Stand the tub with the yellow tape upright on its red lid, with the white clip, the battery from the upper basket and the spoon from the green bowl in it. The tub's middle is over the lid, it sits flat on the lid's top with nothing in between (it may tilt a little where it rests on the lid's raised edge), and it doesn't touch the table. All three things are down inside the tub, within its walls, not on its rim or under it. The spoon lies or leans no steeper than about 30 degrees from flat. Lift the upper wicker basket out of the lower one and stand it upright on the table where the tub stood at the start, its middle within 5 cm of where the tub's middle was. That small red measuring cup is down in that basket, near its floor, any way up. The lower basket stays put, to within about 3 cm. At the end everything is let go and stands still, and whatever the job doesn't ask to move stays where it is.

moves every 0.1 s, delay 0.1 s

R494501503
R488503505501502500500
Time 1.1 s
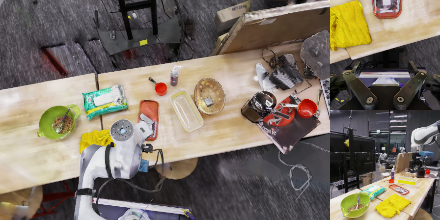C573 R466746277500600494599499490088e457662163

R469507513502504499500
R452510521504507499500
R433515528505509499493
R421519532506511498493
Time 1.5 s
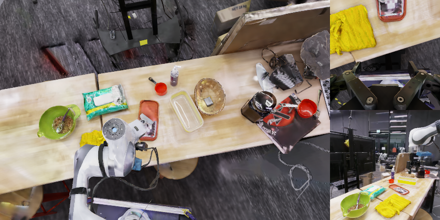C573 R458747281501600497599498486087e456661165

R415521535506512498492
R413521537505512499500
R413521539505512499495
R413520540505513500500
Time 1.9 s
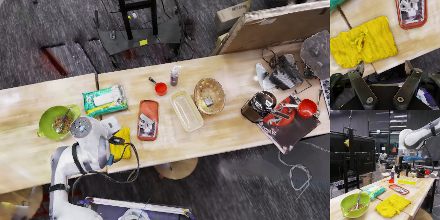C573 R433753290505600504597496475078e453659173

R413521541505513500494
R414521542505513499500
R415521543505513498493
R414521544505512499500
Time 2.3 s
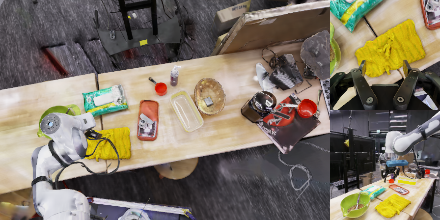C573 R407758300507599510593497463071e449658189

R413522545505512499495
R412522546505513500500
R414522544504513500495
R418522542503512500500
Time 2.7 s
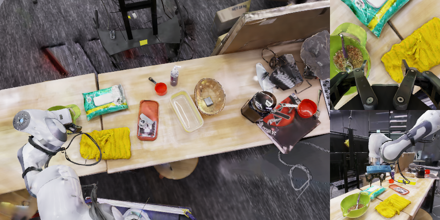C573 R382763311511598517588498452065e446660210

R431520536502511499500
R442517531501510499500
R460512524501507498500
R474508519501506498500
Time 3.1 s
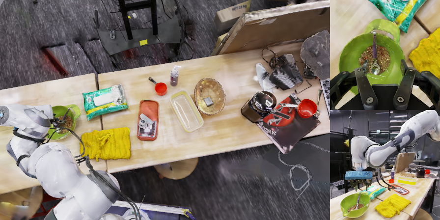C573 R361769319512597519583501444062e440669229

R488504513500504498500
R497501509500503498500
R502500505500502497500
R504499503500501497500
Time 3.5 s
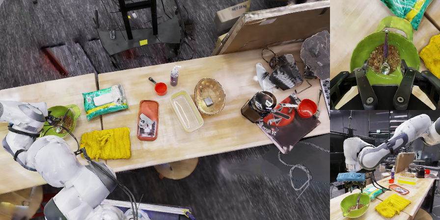C573 R356770323512597519581502442062e436673235

R504500501501501497500
R503501501
R503501501
R502501500
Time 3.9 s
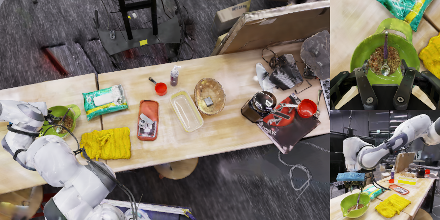C573 R356770323514597520581501441062e436674235

hold
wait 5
R500506501499498500500
R501511502
R503526505
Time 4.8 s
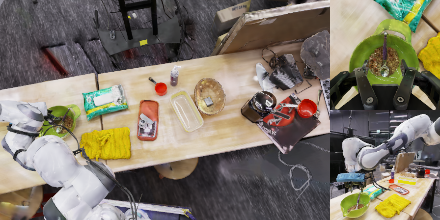C573 R357771323515597520581500441062e435674236

R505539508
R505543509
R504543508
R503536505
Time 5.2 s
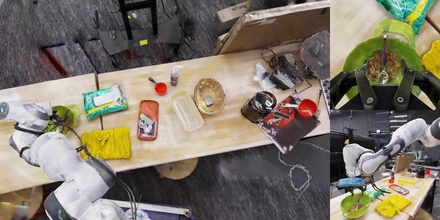C573 R359780325516597518581498442062e435677239

R502528503
R502520500502499502500
R502515498502499502500
R502509497
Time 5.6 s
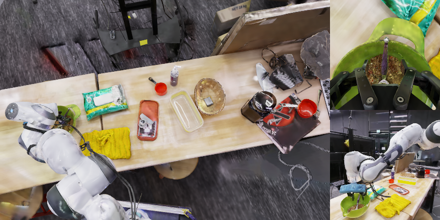C573 R360789327516597518581498442062e434680243

R501504496
R500502497
R500500497
R500500497501499502460
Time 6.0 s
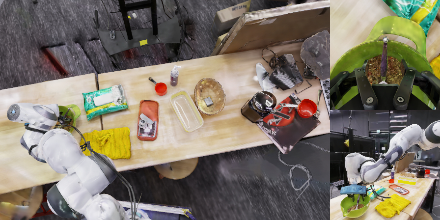C573 R360791327516597519581498442062e434680243

R501500497501499502460
R502500497501499501460
R503499497501500501460
R504497498501500500460
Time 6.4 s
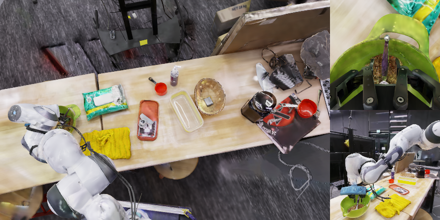C573 R359792327514597519582499443035e434680243

R503496498500500500470
R503496499500500500479
R501497499500500500485
R501499500500500500485
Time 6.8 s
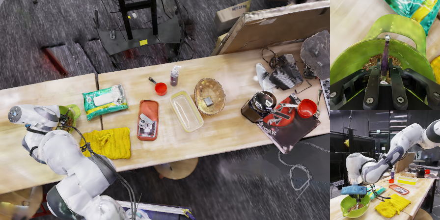C573 R360791326514597520582500443015e434679242

R500501500499500500485
hold
hold
hold
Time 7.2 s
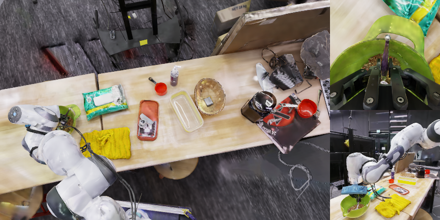C573 R360790326514597520582500443015e434679242

hold
R498501500
R498501500
R498501500
R498501500
R498501500
R498501500
R498501500
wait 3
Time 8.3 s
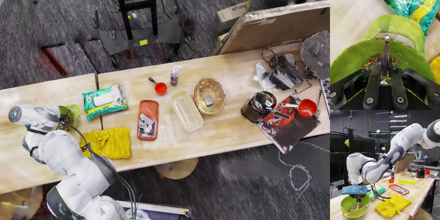C573 R360791326514597520582500443015e434679242

hold
hold
hold
hold
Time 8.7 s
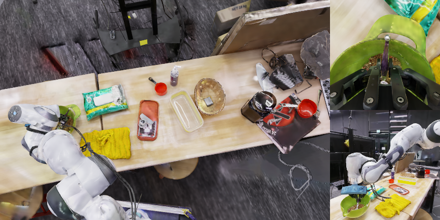C573 R360791326514597519582499443015e434679242

hold
R501494500
R501488500
R501470500
R501454499
R505432499
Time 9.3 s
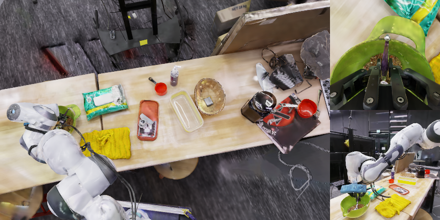C573 R359788327514597518582499443015e435679241

R509417498
R526421498501497499490
R542431499500494499490
R566456500499489499490
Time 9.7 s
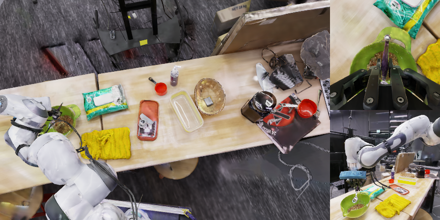C573 R361767327513598518583499444015e438673236

R585477501497486499490
R598493500497485499490
R601499500497484500490
R601500499498483500490
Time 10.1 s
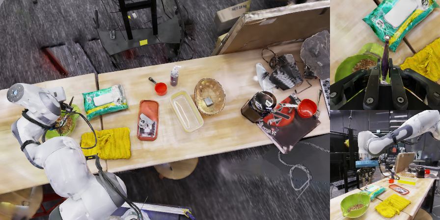C573 R382758330510599513590497456015e445666227

R601499498499483500490
R599498497499483500490
R598497497500484500490
R597496498500484500490
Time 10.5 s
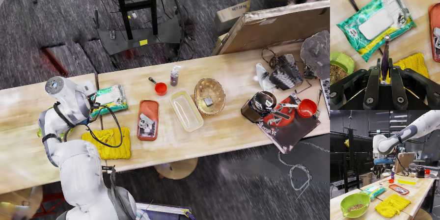C573 R411759332507599508596496474015e452662220

R596496499499483499490
R595497500499483499490
R594497500498483499490
R594497499497483500490
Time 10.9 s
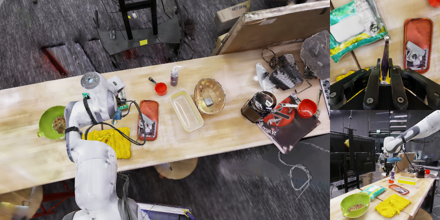C573 R440759335505600506600496491015e457661217

R593496499496483500490
R592495501496483500490
R591495504496483500490
R590497508496483500490
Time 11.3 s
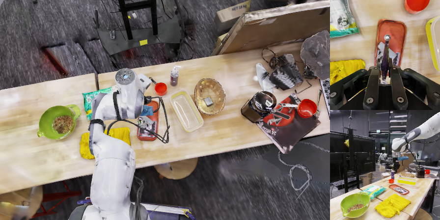C573 R469758334504600502599496510015e462661217

R591499510495484500490
R592500512495484500490
R594501513495483500490
R592505515495483499490
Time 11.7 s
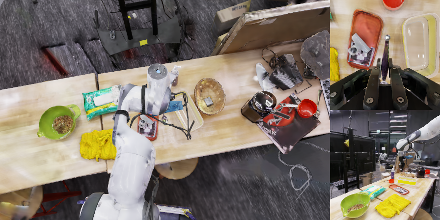C573 R496758335502600498596499527015e469664223

R591510517494483498490
R575524516495487497490
R560537516496490497490
R539550512497494497490
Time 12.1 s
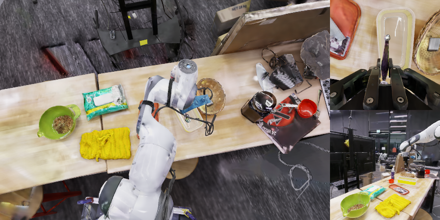C573 R519761337500600494591502542015e477670231

R524557509498497496490
R516559508500499495490
R512559506501499495490
R510552502501500495490
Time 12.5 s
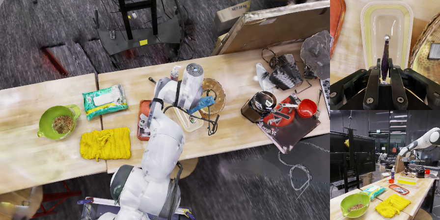C573 R525778340499600491589505545015e483677239

R509546500501500494490
R509535498501500494490
R509527498501500494490
R508520496501501494490
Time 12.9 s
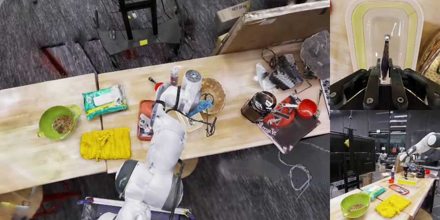C573 R525793340499600491589505546015e485681243

R507516495501501494490
R507510495501501494490
R507505496501501494490
R508502497501501494490
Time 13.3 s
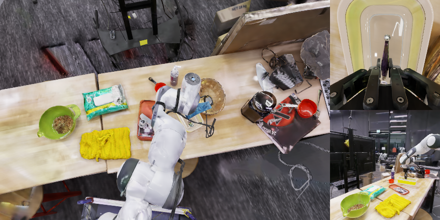C573 R525797340499600491589505546015e486682244

R508500498501501494490
R506499497501501495490
R502498497500501497490
R500497497
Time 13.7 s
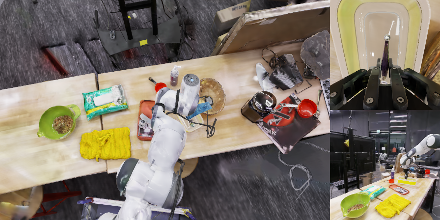C573 R527799340503600492589501545015e485682244

R500496497
R500496498
R500497498
hold
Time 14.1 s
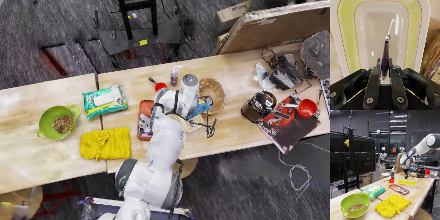C573 R527798339504600492589500545015e484682244

hold
hold
hold
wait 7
R500501501500500500514
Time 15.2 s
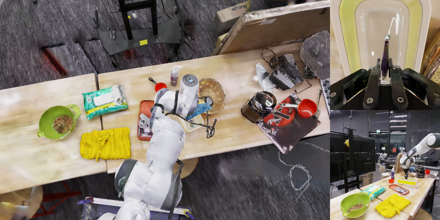C573 R527797339504600492589500545015e484681243

R500501501500500500512
R500501501500500500512
hold
R500495501
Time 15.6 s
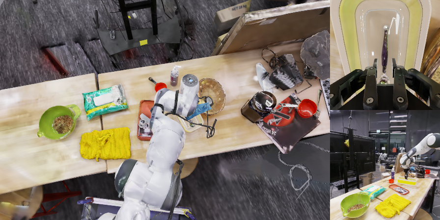C573 R527797339504600492589500545027e484681243

R500490502
R499472503
R498455504
R500440505
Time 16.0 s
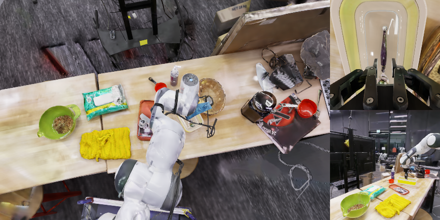C573 R527795340504600492589500545027e484681243

R501431506
R510443508501500501507
R518458510502500502507
R534479515503500504516
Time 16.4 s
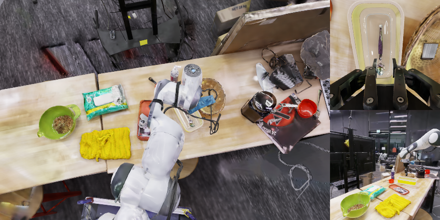C573 R529777342506600493590498544031e483678240

R549494519503500505510
R560503524504501506517
R565509529504501506509
R557511529504500505513
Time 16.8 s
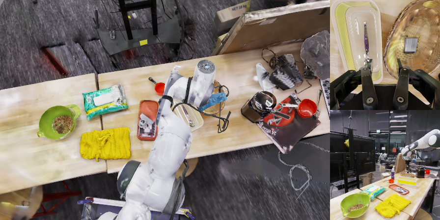C573 R543772345505600496591497542050e487682242

R549510529503499505505
R533508525503499504505
R523505521502499504500
R512503515502498503500
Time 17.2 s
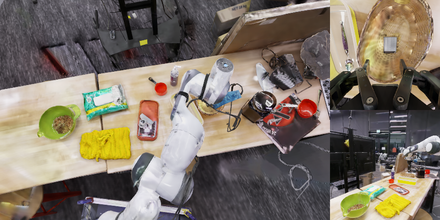C573 R557774350503600499591498541059e495693248

R505502511501498503500
R502501507501498503500
R500501505501498503500
R499502504501498503500
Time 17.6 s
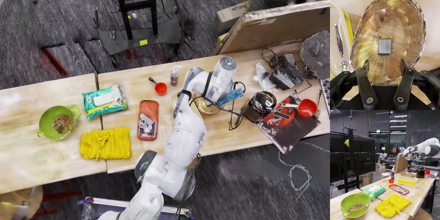C573 R560774353502600499591498541060e497698250

R498502503500499503500
R499502502
R501502501
R501502501
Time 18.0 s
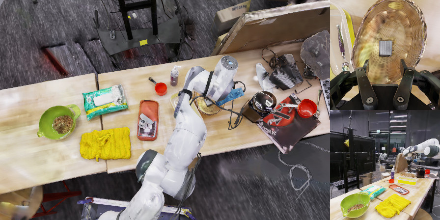C573 R559774353500600500591500542060e498699251

hold
hold
hold
R499499499
